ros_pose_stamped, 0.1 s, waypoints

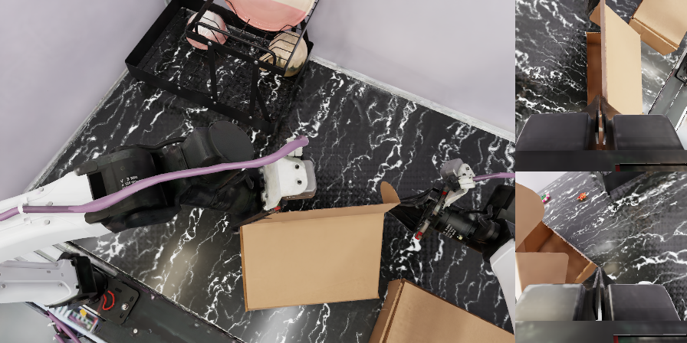R 419 -175 97, 15 96 -25, 90 -23 -36, 0. L 272 15 227, 36 -69 -63, -84 -53 9, 2. Camera 146 -20 750, 31 17 -94, 45 -89 -1
right_pose: {position: {x: 0.4191, y: -0.1749, z: 0.0970}, orientation: {x: -0.686, y: -0.392, z: -0.382, w: 0.478}}
right_gripper: {position: 0.0000}
left_pose: {position: {x: 0.2715, y: 0.0151, z: 0.2271}, orientation: {x: 0.798, y: -0.420, z: 0.355, w: 0.245}}
left_gripper: {position: 0.0018}

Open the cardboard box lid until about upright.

right_pose: {position: {x: 0.4191, y: -0.1744, z: 0.0965}, orientation: {x: -0.685, y: -0.392, z: -0.383, w: 0.481}}
left_pose: {position: {x: 0.2690, y: 0.0090, z: 0.2375}, orientation: {x: 0.802, y: -0.393, z: 0.357, w: 0.272}}
left_gripper: {position: 0.0000}
